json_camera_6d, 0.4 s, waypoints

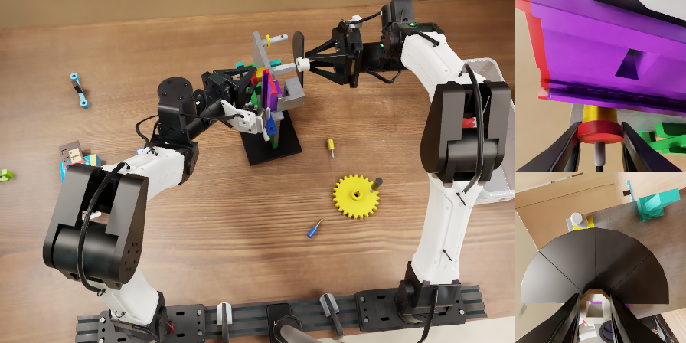R 107 -217 832, -100 5 5, 7 59 81, 25. L -13 -181 819, 71 -60 37, 7 59 81, 32. Camera 891, -1 -37 -93
{"right": {"position": [0.107, -0.217, 0.832], "rotation": [-0.004, -0.807, 0.590, 0.071, 0.589, 0.805], "gripper": 0.025}, "left": {"position": [-0.013, -0.181, 0.819], "rotation": [0.704, 0.544, -0.458, 0.072, 0.587, 0.807], "gripper": 0.032}}

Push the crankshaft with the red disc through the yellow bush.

{"right": {"position": [0.104, -0.217, 0.834], "rotation": [-0.004, -0.822, 0.570, 0.069, 0.568, 0.820], "gripper": 0.000}, "left": {"position": [-0.013, -0.181, 0.819], "rotation": [0.704, 0.544, -0.458, 0.072, 0.586, 0.807], "gripper": 0.021}}
